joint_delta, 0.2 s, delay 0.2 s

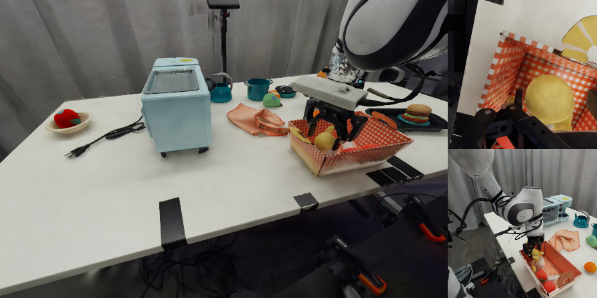R joints -13 -3 12 -156 0 154 80, 405 -15 87, 0 0 -100, 99 14 0, 72. Camera 141 390 382, 73 -31 -61, -41 -91 -2

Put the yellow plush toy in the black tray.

R500499499503504492496456
